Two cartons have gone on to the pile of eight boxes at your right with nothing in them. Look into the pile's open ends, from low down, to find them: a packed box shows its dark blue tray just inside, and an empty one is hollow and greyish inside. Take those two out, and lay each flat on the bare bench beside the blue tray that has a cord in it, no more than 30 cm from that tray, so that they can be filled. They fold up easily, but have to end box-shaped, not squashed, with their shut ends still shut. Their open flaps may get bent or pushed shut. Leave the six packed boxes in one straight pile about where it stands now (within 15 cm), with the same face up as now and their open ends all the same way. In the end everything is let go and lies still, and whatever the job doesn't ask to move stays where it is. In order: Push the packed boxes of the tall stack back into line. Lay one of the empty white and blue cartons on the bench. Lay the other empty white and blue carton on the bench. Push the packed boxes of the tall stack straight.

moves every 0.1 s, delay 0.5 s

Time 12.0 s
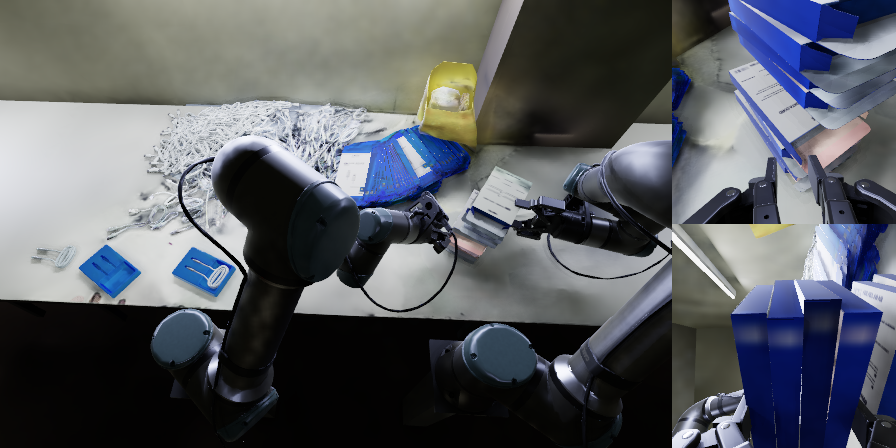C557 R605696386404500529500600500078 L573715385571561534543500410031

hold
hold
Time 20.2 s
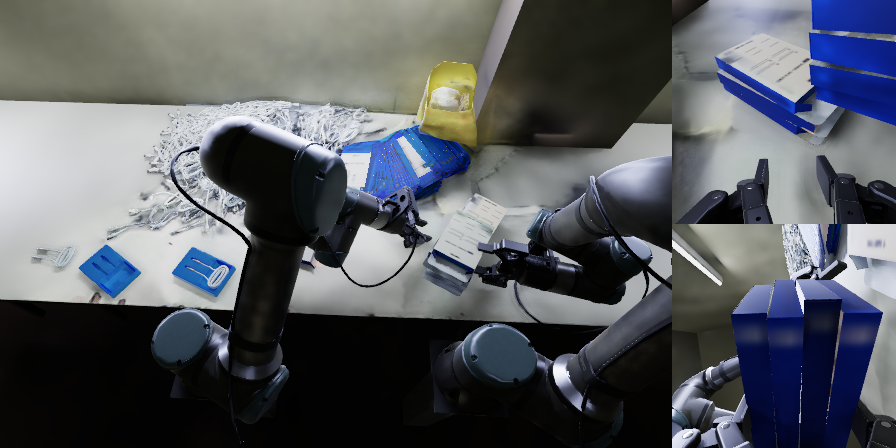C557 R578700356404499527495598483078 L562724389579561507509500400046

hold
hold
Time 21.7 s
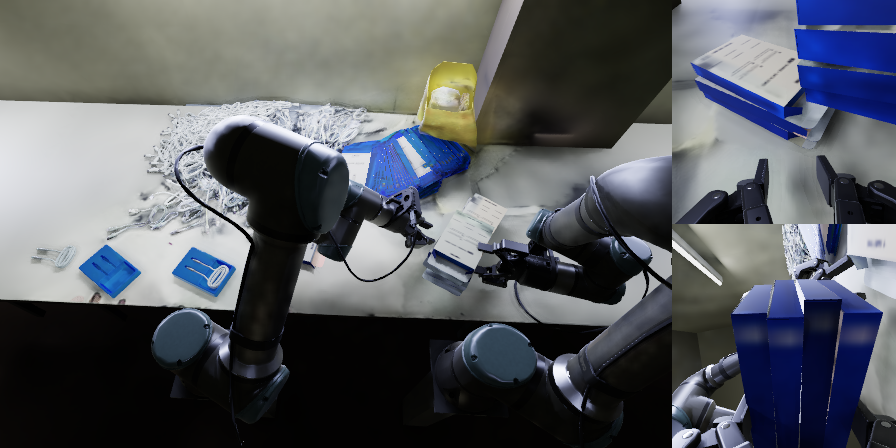C557 R578700356404499527495598483078 L566725387579561503503500400046

L504499500500500500460
L500500500500500500460
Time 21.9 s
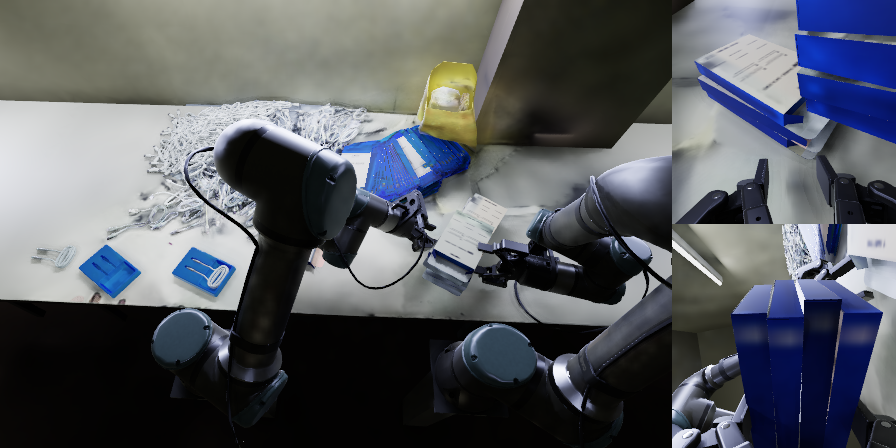C557 R578700356404499527495598483078 L569726387579561507509500400046

L500499500500500500473
L500499500501500500488
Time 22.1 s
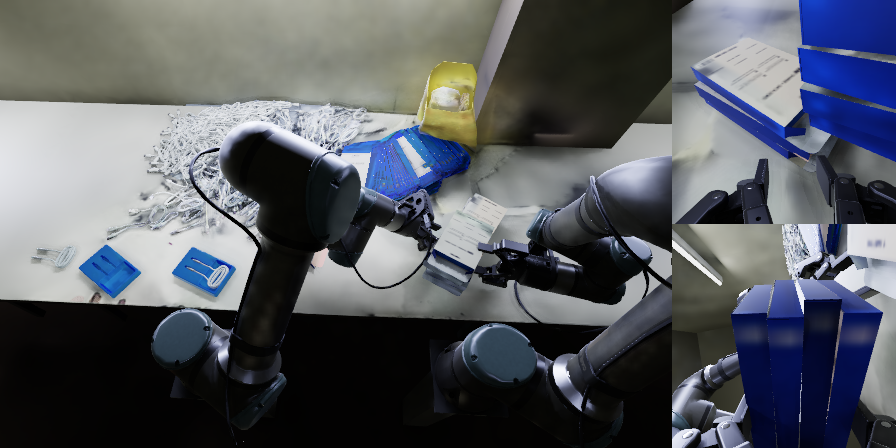C557 R578700356404499527495598483078 L572726387578562507509500400046

hold
hold
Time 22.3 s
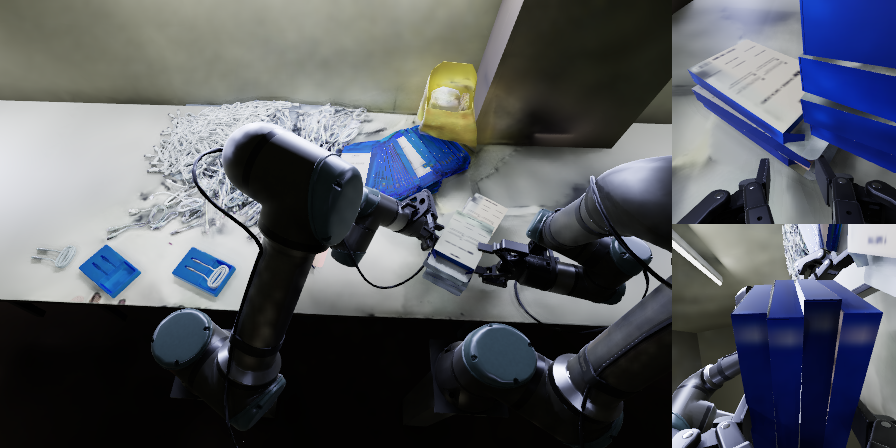C557 R578700356404499527495598483078 L574726387578562507509500400035

hold
hold
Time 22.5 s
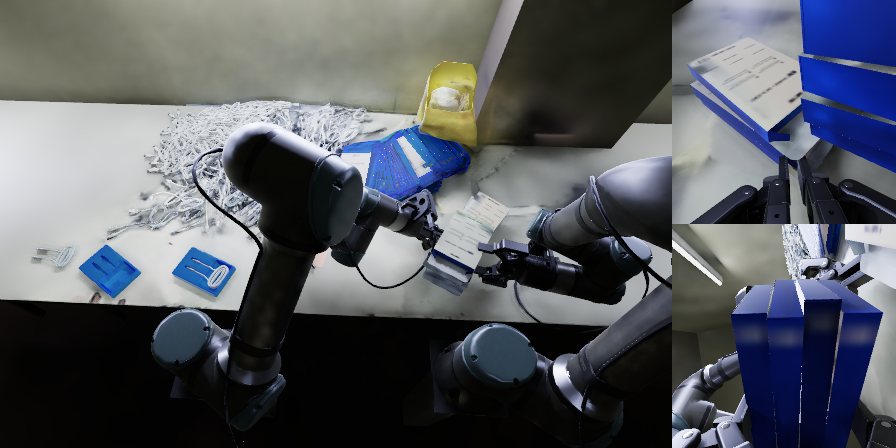C557 R578700356404499527495598483078 L574726387578562507509499400008

L501499500500500499517
L501499500500500500517
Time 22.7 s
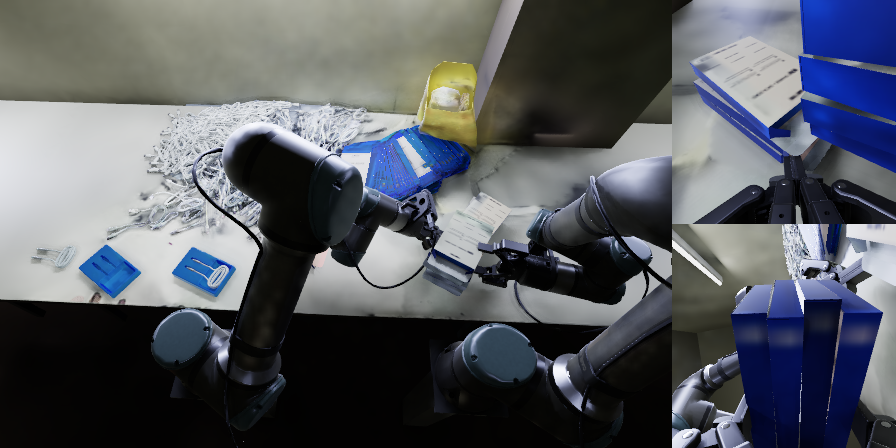C557 R578700356404499527495598483078 L574726387578562507509500400003

L500499500500500500516
hold
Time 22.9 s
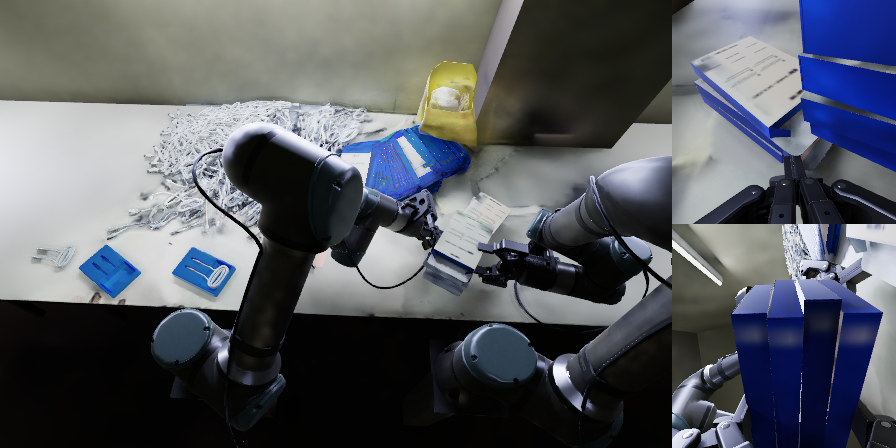C557 R578700356404499527495598483078 L573726387578562507509500400003

hold
hold
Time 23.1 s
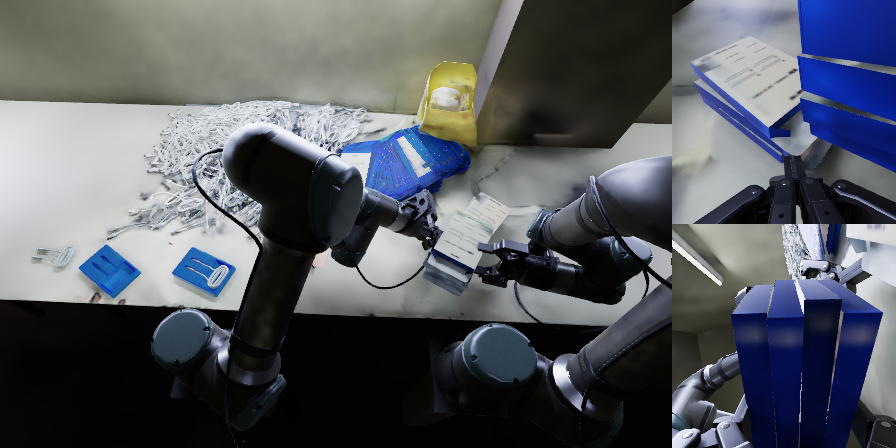C557 R578700356404499527495598483078 L574726387578562507509500400003

hold
hold
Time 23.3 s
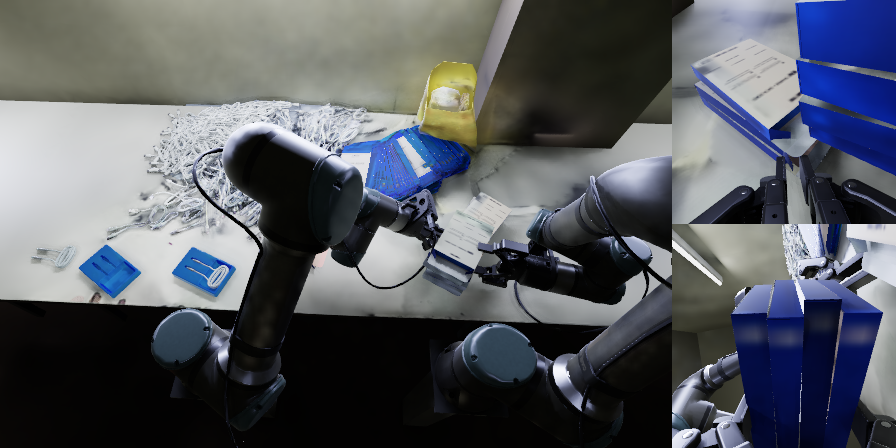C557 R578700356404499527495598483078 L574725387578562507509500400018

L502500502
L503500504
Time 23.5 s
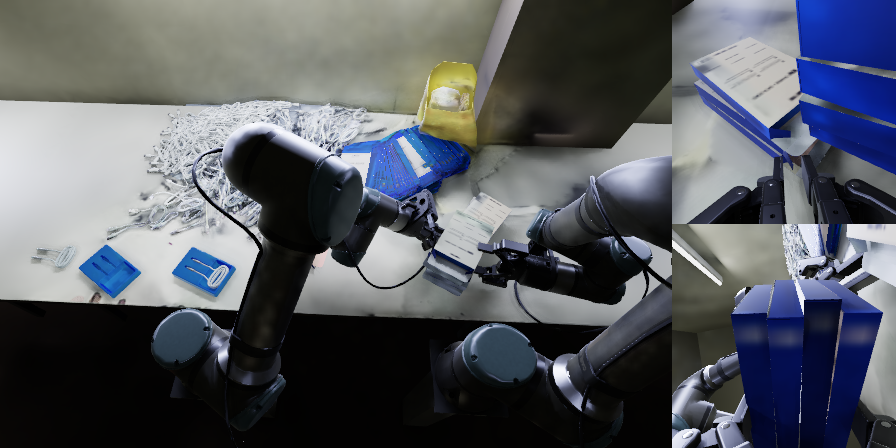C557 R578700356404499527495598483078 L574725387578562507509500400020

L504501506
L504502505
L503501503
hold
L500501500500500500480
L500500500500500500480
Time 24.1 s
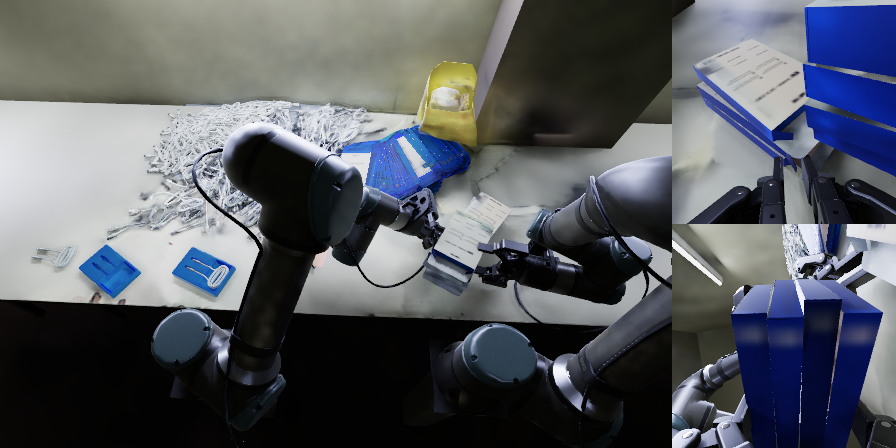C557 R578700356404499527495598483078 L574725388578562507509500400020

L500500500500500500483
hold
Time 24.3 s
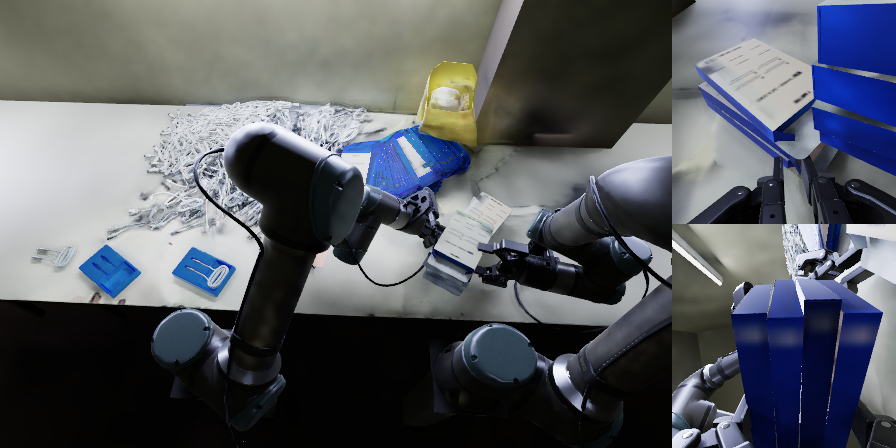C557 R578700356404499527495598483078 L575725389578562507509500400020

hold
hold
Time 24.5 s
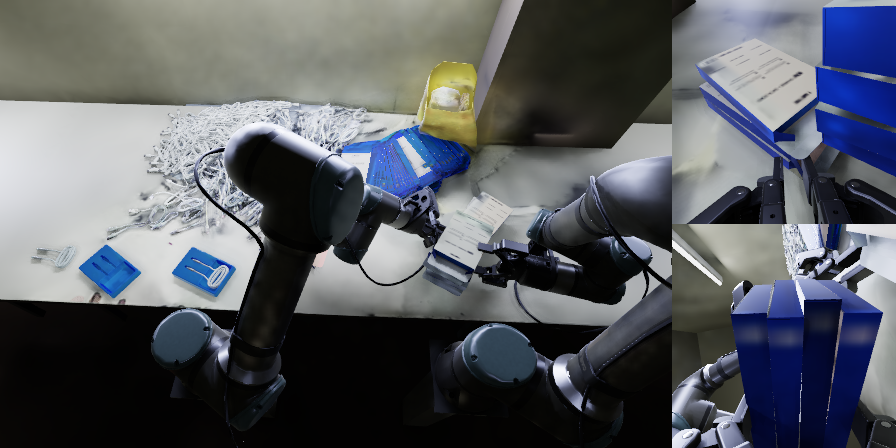C557 R578700356404499527495598483078 L575725389578562507509500400018

R501505502500502500490 L500500500500502500500
R501509504500503500490 L500500500500505500499
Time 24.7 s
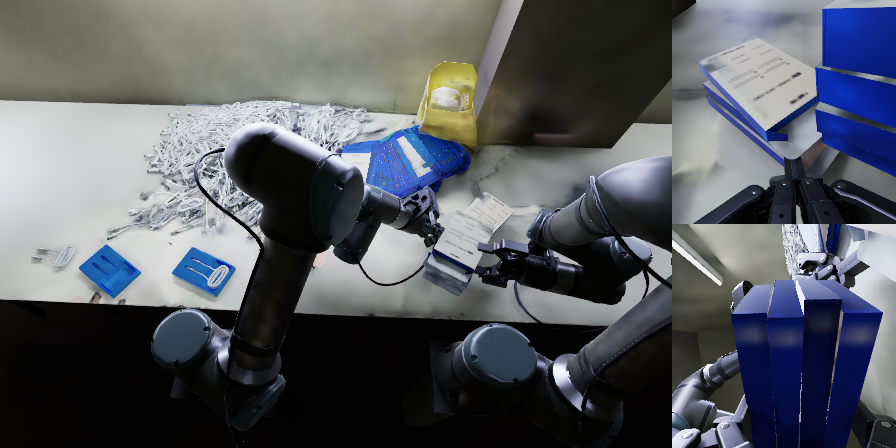C557 R578700356404499527495598483078 L575725389578562508509500400002

R502514506500504500490 L500500500500508500499
R502514507500504500490 L499500500500510500499
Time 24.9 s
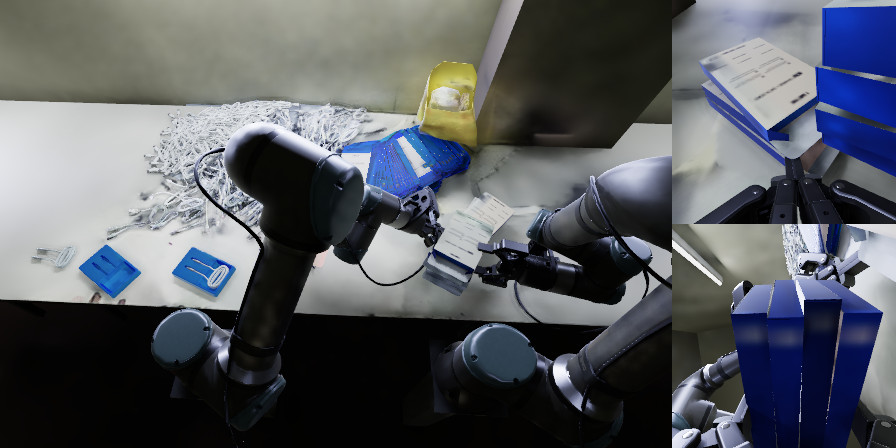C557 R578700356404499527495598483078 L575725389578562507509500400001

R502514506 L498499498500510500499
R502511504 L497499497500509500499
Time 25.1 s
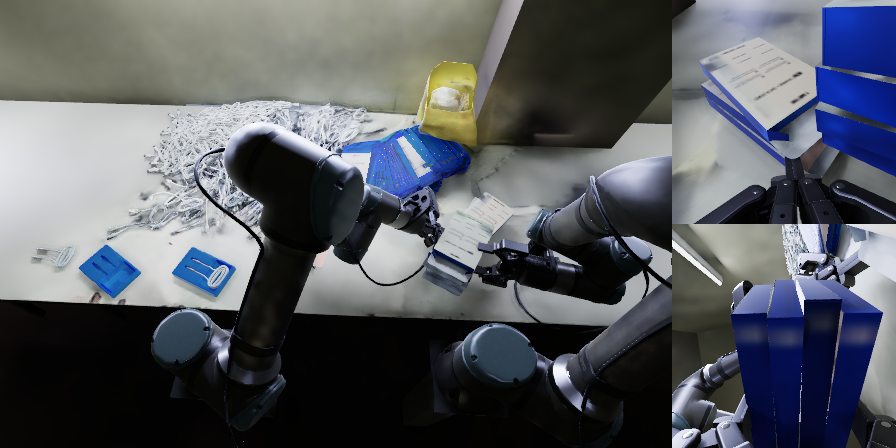C557 R578700356404499527495598483078 L575725389578562507509500400001

R501507502 L493499491500505500499
R501502501 L489499486
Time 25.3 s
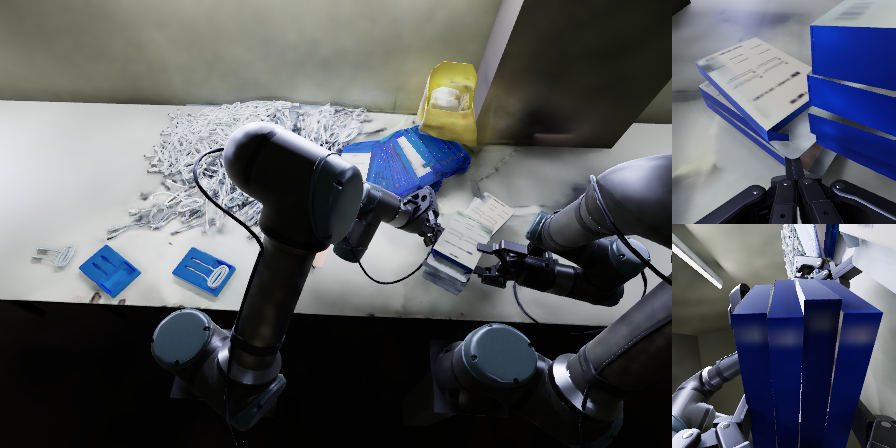C557 R578702357404499529494598483078 L575725389579562504505500400001

L485499481
L485499481
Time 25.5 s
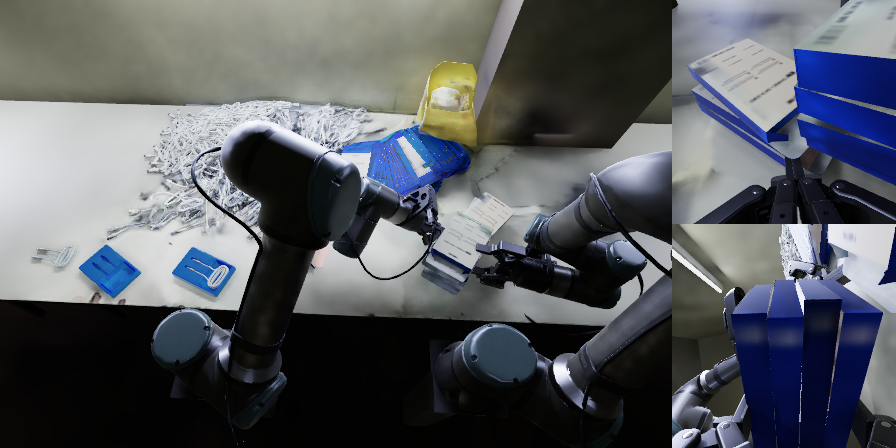C557 R578705359405499531494598484078 L575725389579562499499500400001

L486499480
L486499480
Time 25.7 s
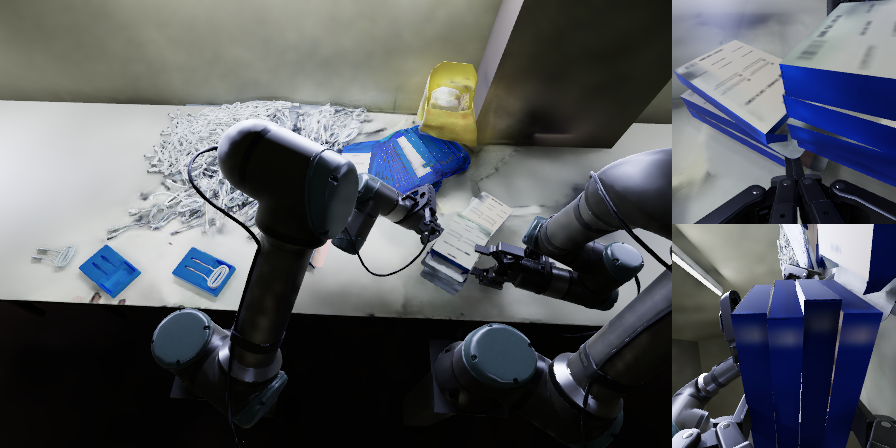C557 R578707359405499532494598483078 L574725388579562495494500400001

L488499483
L490499487
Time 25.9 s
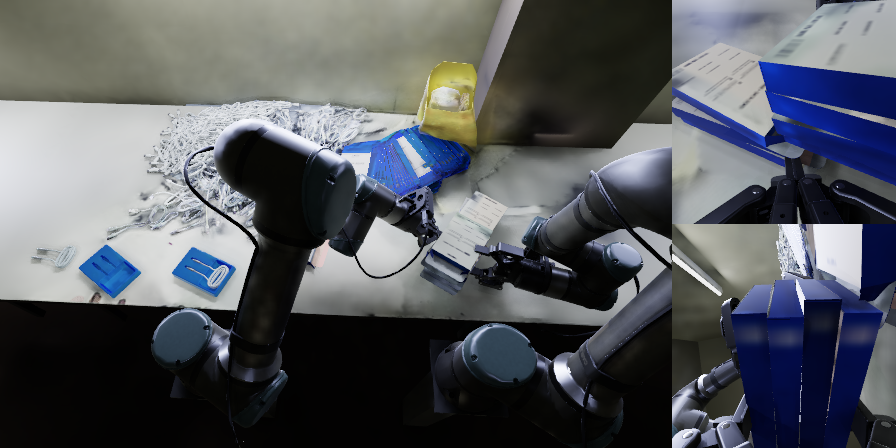C557 R578707359405499532494598483078 L572725385578562494493500400001

L495499493
L498498498
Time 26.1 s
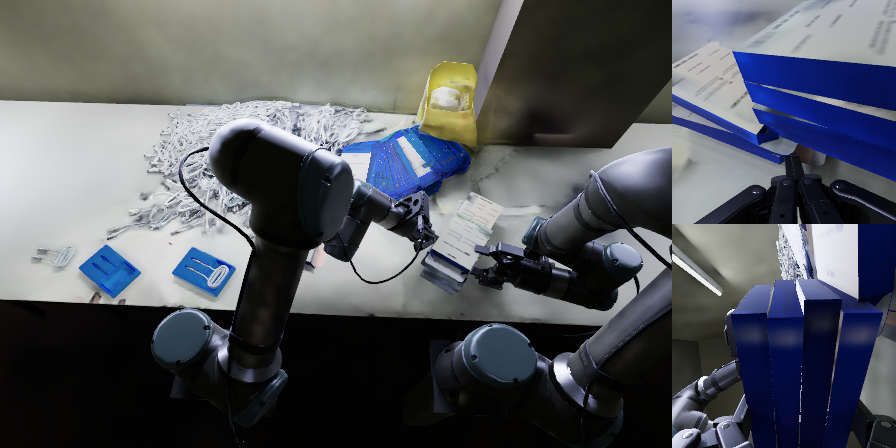C557 R578707359405499532494598483078 L569725382578562494493500400001

hold
hold
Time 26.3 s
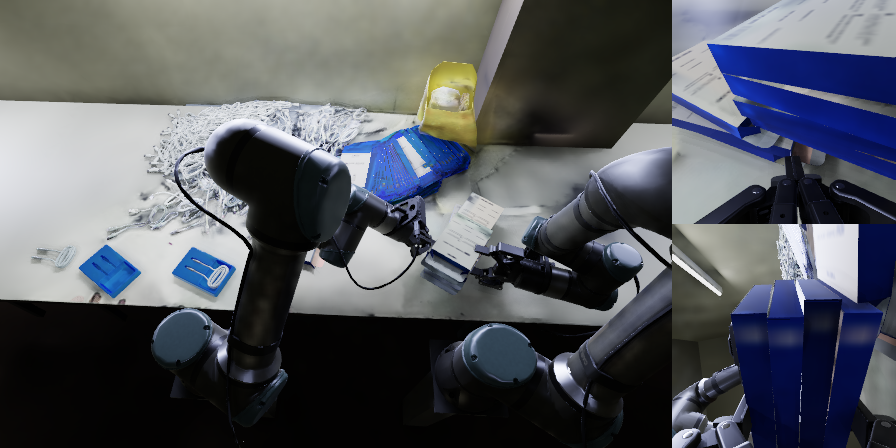C557 R578707359405499532494598483078 L567725378578562494493500400001

hold
hold
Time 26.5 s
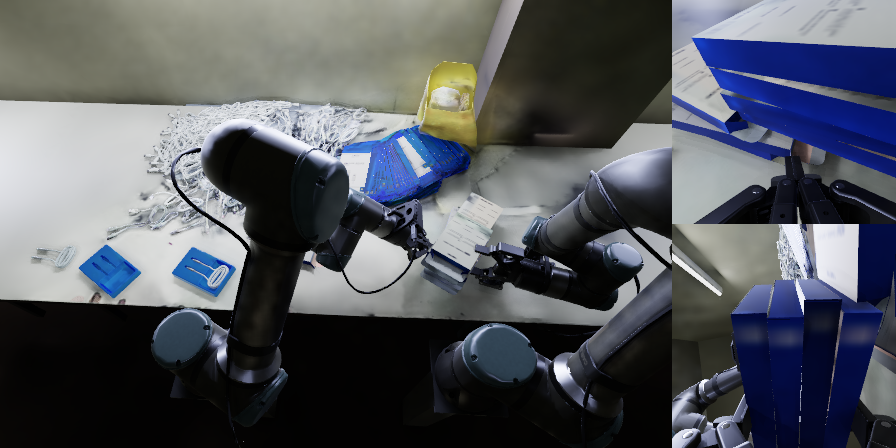C557 R579707359405499532494598483078 L565725376578562494493500400001

R500499499 L500498500502500499499
R499497499 L500497500504500498499
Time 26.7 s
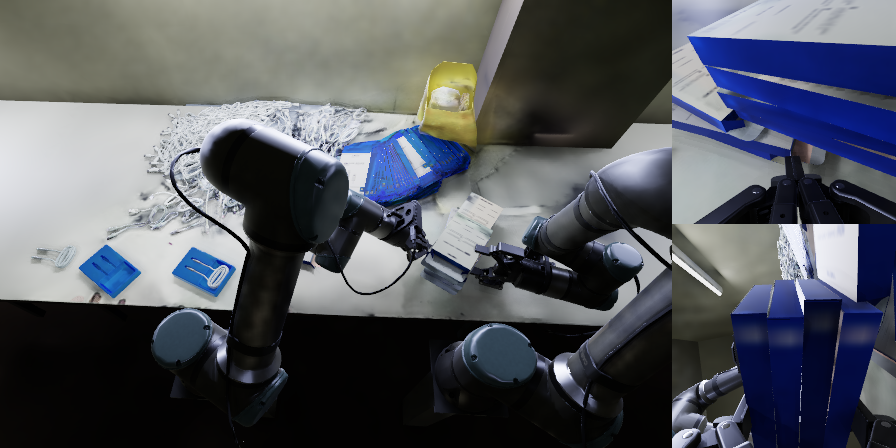C557 R579707359405499532494598484078 L565725375578562494493500400001

R500497494500497500490 L499498494504498498499
R500498490500495500490 L499500489502496499499
R501500487499493500490 L499502483500493500499
R502500487499493500490 L499502483500493501499
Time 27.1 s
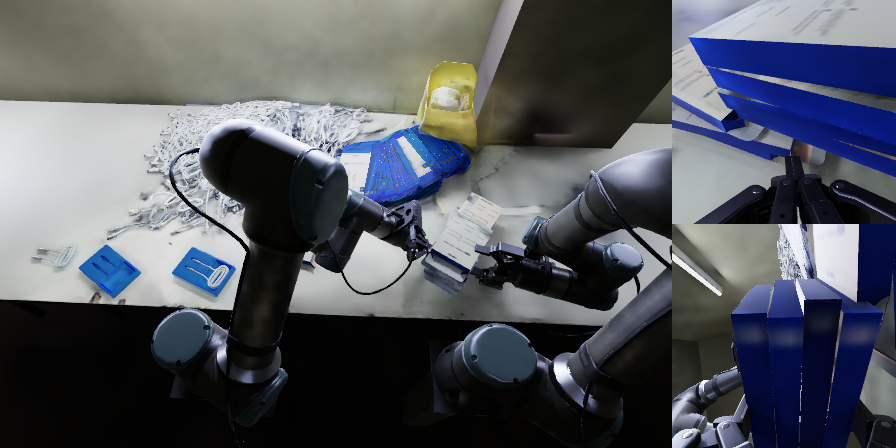C557 R579707359405499532494598484078 L565725375579562494493500400001

R502501487500493500490 L499502482500492501499
R502501487500493500490 L499501482500493500499
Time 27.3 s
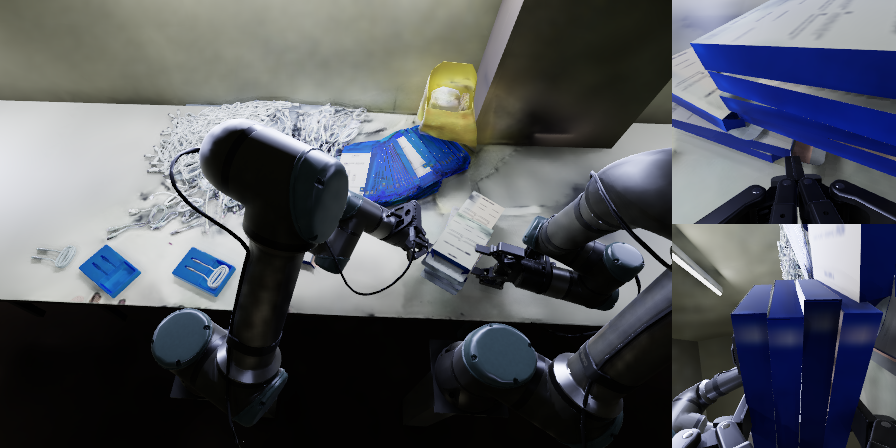C557 R579706359405499531494598484078 L565724375580560496493503400001

R502501489500494500490 L499500483499493500499
R502500490499494500490 L499502485499495500499
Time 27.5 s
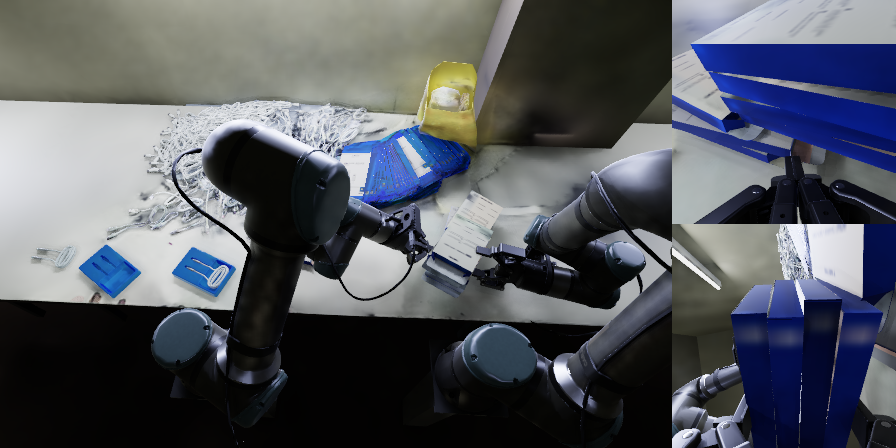C557 R579706357404499528495598484078 L564724373580560500496504400001

R501500494500497500490 L499502492499497500499
R500500497 L500501497
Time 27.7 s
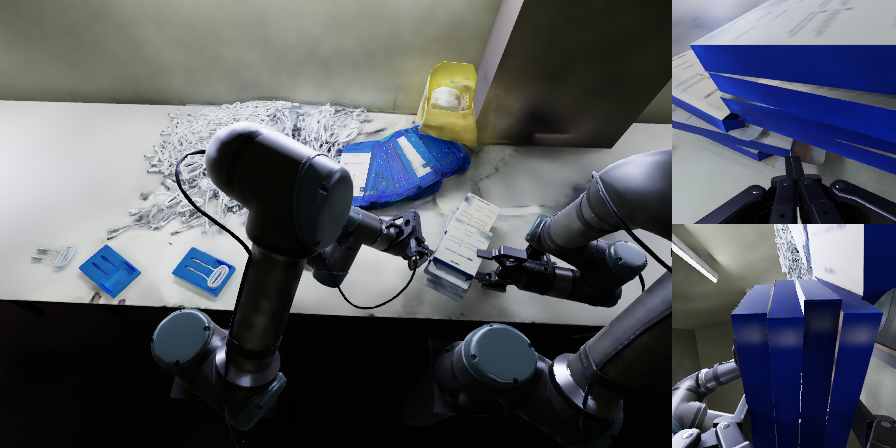C557 R579706355403500523496598483078 L564724370580560504501504400001

hold
hold
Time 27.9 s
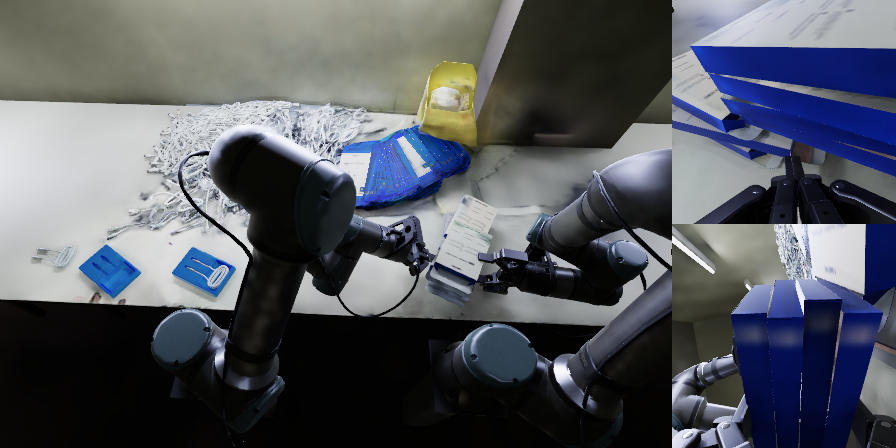C557 R579706352402500519496598483078 L564724367580560507506505400001

hold
R498501496 L498501496
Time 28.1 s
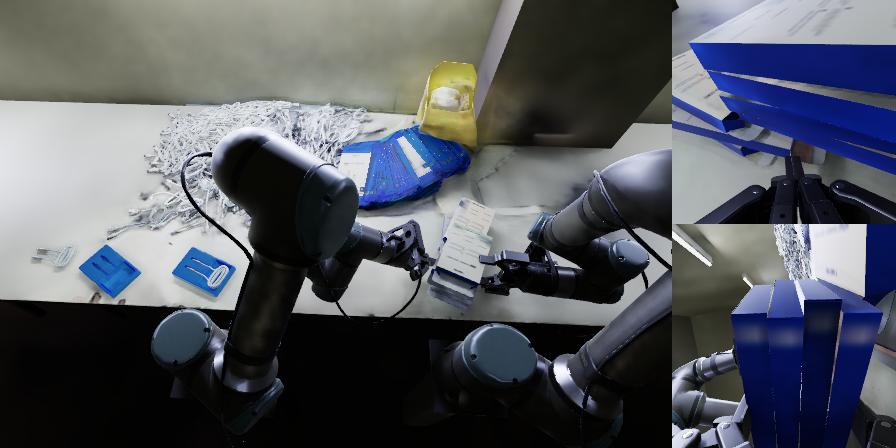C557 R579706351401500516497598483078 L564724365579560509509504400001

R497502493500501501490 L497501493
R495502489501501502490 L495500490
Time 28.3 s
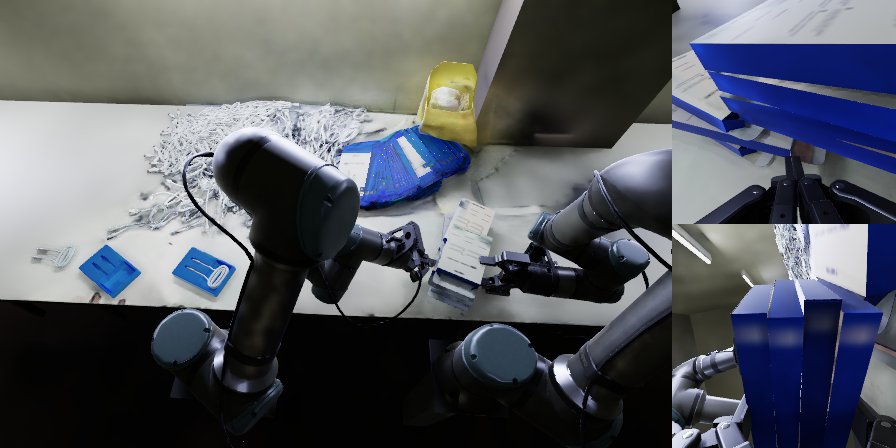C557 R579706350401500515497598483078 L563724365579560510509504401001

R494501488 L495499489501501500499
R493501487501501501490 L494499488
R493502487501501501490 L494500488
R494502487502502501490 L494499488500501500499
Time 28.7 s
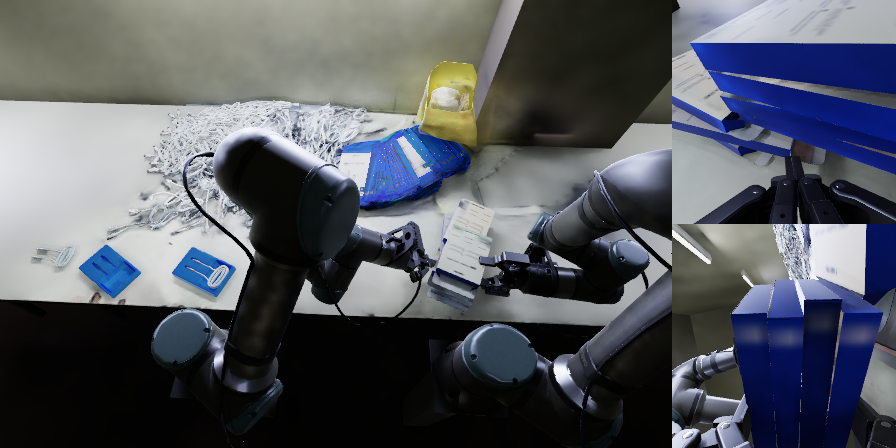C557 R579706350401500516497598483078 L563724364579560510509504401001

R494502487502502502490 L494499489
R495501488 L495499489
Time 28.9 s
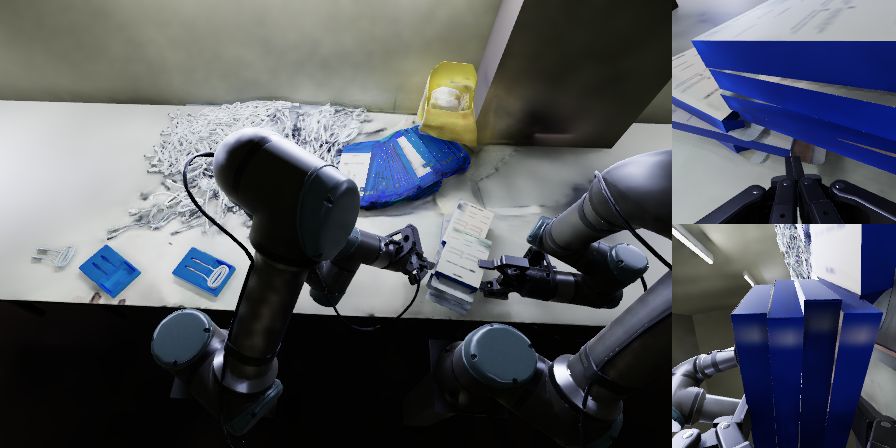C557 R578707348401498516496599483078 L562725362579560510509503400001

R495501490 L495499491500501500499
R499500498 L497499494
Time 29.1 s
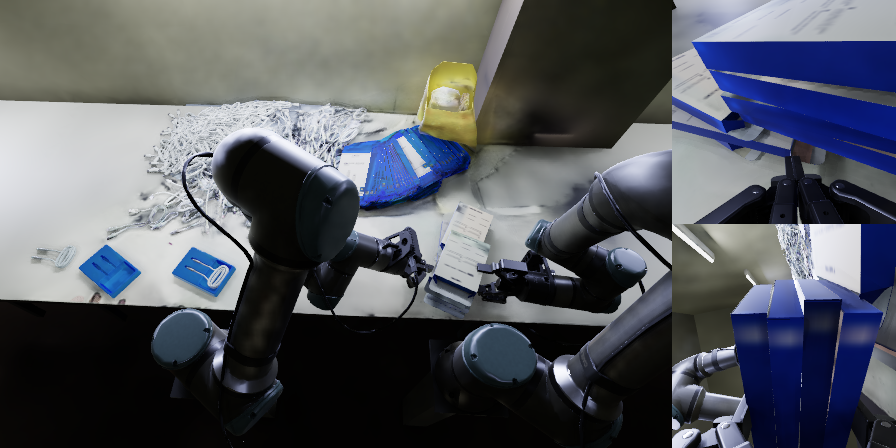C557 R577707345401498517495599484078 L561725360579560509509504400001

R502499505 L499499497
R506498511
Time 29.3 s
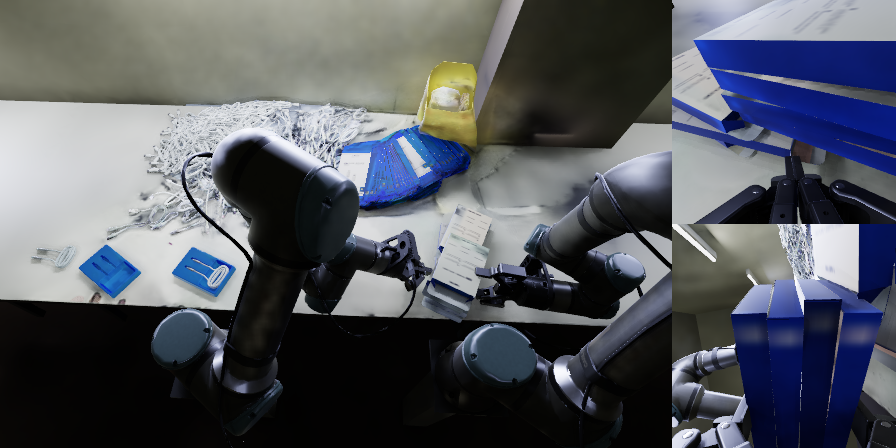C557 R576707343402497518494599485078 L560725358579560509508504400001

R506499513
R507499514
